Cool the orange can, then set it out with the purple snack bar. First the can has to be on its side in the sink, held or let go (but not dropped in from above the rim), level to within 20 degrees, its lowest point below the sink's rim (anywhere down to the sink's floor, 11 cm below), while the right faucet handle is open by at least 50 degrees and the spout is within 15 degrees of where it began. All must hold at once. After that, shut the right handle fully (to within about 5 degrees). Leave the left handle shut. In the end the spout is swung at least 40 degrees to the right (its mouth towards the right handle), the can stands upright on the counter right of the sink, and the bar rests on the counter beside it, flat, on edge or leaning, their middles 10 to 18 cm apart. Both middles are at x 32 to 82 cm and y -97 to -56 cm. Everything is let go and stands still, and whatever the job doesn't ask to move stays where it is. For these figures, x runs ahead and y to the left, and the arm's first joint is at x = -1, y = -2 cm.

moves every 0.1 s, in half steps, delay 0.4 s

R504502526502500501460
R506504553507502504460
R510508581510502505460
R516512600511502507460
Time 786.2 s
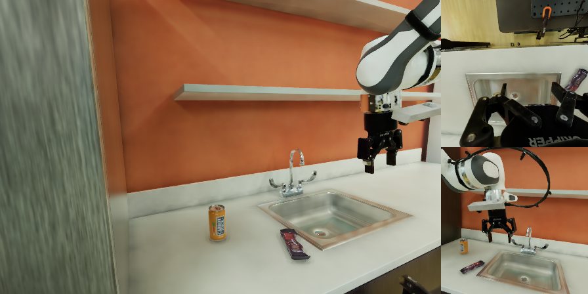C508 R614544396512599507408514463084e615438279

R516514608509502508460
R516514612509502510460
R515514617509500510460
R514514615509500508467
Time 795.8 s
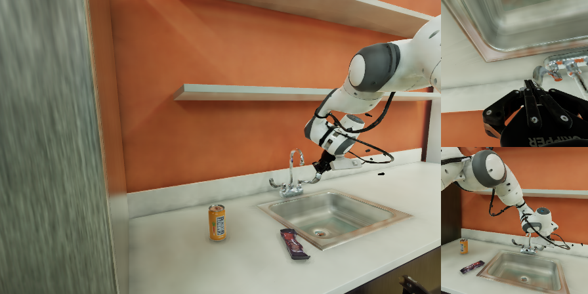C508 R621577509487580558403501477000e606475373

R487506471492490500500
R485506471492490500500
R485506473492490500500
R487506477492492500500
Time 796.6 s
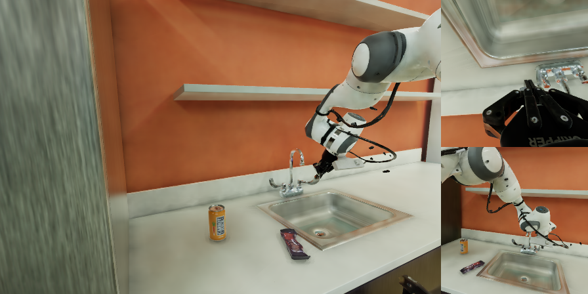C508 R619578502485583554404501472000e606471370

R493504492496496501500
R494504494
R496502495
hold
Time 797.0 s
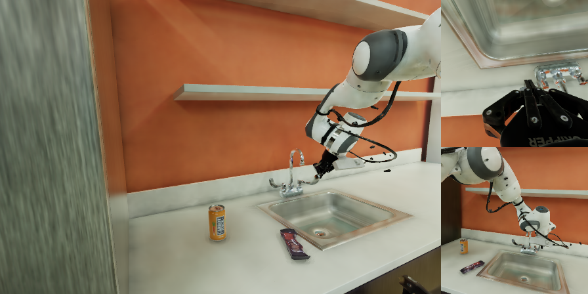C508 R618578501485583553404501471000e606470369

hold
hold
hold
hold
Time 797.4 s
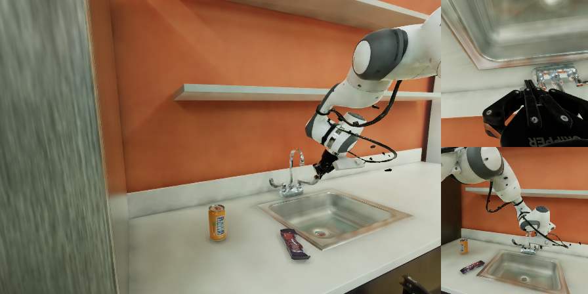C508 R617578500484584552405500469000e606470369

hold
R510478493500498500500
R518458484500494500500
R527428465501488502500
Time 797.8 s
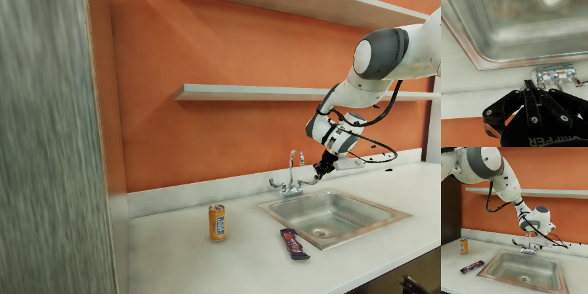C508 R617578500483584552405500469000e606469369

R532406448501482502500
R502420432499474502540
R468442424496468501540
R441468422494466500540
R423490425493466498540
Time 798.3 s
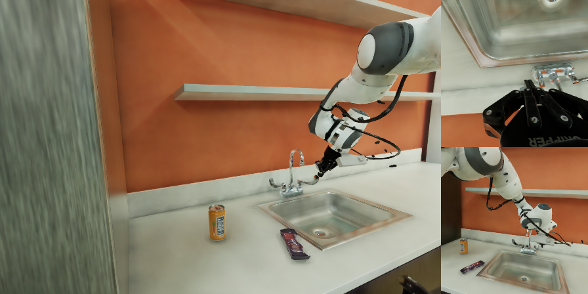C508 R620573498481584551406499466000e607466366

R418502431493466498540
R419508433493466498540
R443506451495474497540
R444506452495474497535
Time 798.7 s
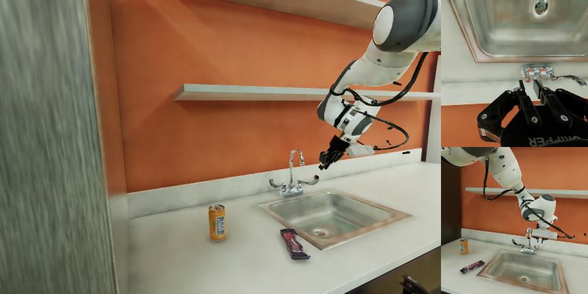C508 R616563489472584546412497453026e609457358

R442504453495472497526
R430504448496468499518
R444502461498476499509
R442502459500476500500
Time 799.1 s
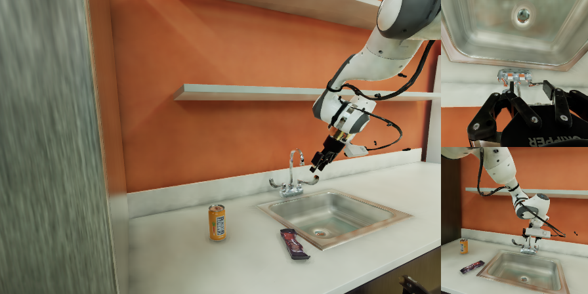C508 R604564480466586537420494440062e608453354

R439504458500474500500
R428504451498470501500
R445502463500476500500
R441502464501476502500
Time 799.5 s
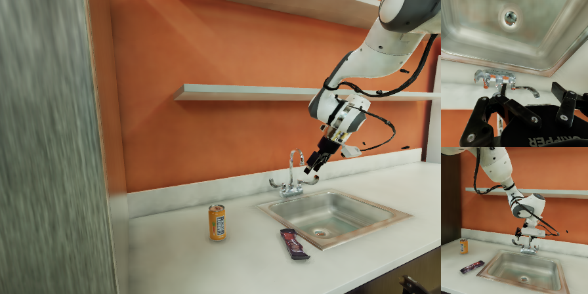C508 R594565472461587529429492430085e607451351

R438502461502474501500
R428504455503472503500
R442502468503478503500
R439502466504478505500
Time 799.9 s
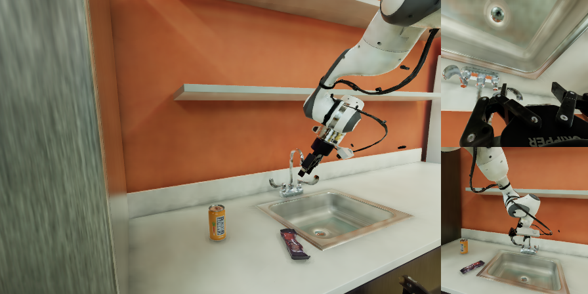C508 R584566465456587522439490421085e606450349

R435502465504476507500
R425502460505474509500
R437500471505480509500
R433500472505480509500
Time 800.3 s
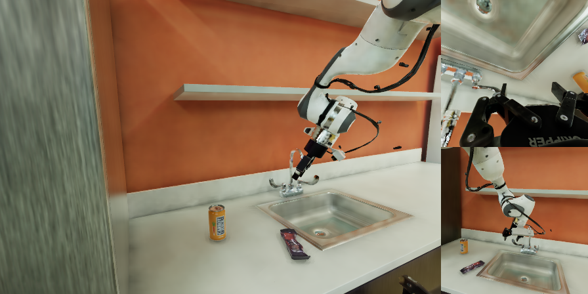C508 R574567459453587516450489414085e604448348

R430500469507480510500
R420502466508476512500
R435500474507482510500
R433500472508482512500
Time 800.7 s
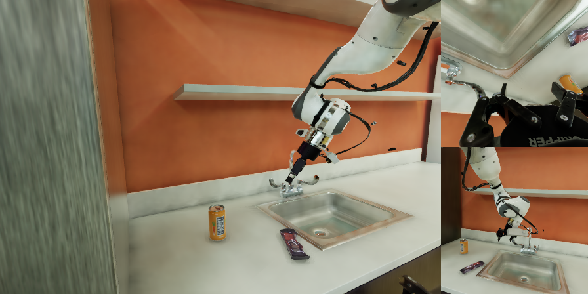C508 R564568452449586510462488408085e603448347

R429500472509480514500
R419500466509476516500
R434500476506482513500
R432502477506482513500
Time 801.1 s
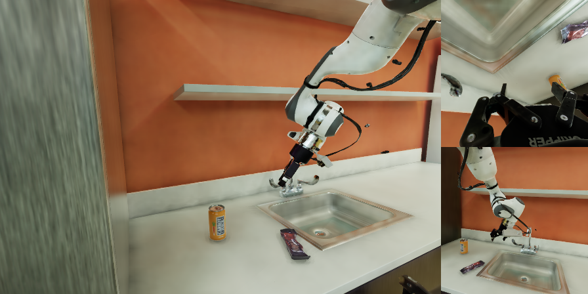C508 R554569446445583505473488404085e602447346

R428502476509480514500
R418506471509478516500
R432506481508484512500
R429510480506482513500
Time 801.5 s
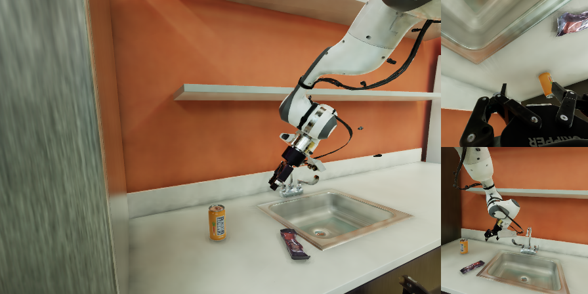C508 R544569440440580499486489402085e600447346

R425510479507480515500
R413512476507478517500
R429514486507484515500
R425514487507484515500
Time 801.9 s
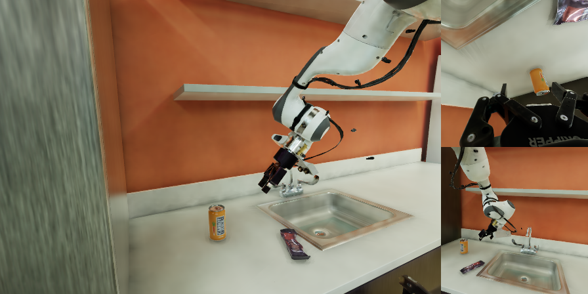C508 R534569433437577494498491400085e599447346

R425514487507484515500
R426512489507482515500
R429512493505484515500
R442510503504490513500
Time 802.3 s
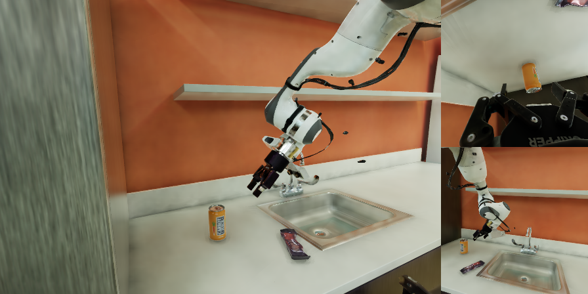C508 R523569427434574488510493401085e597448346

R449508511504492513500
R455508516504494513500
R457506517504496511500
R460506519504496511500
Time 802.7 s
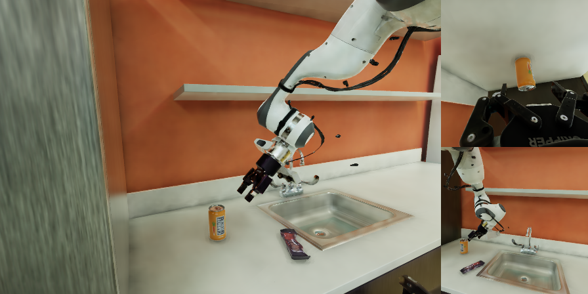C508 R515571421433572483520495402085e595449347

R460506519503498510500
R462506518503498510500
R462506518501498510500
R462506518501498510500
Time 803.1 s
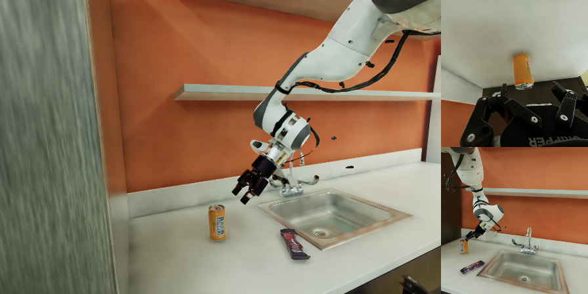C508 R511571419432571481525497403085e595450349

R467506523501500510500
R474506525503502510500
R477506526502502508500
R479506527502502508500
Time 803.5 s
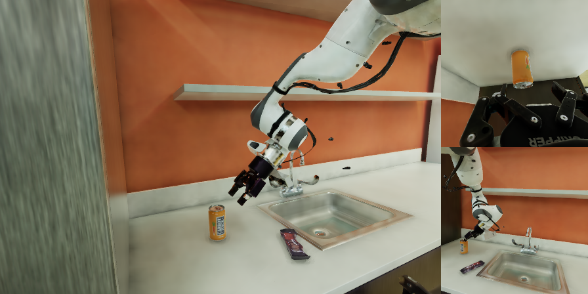C508 R508571417432570479528498404085e594450349

R481504527500504508500
R481506527500504508500
R484506524500502506500
R489508518
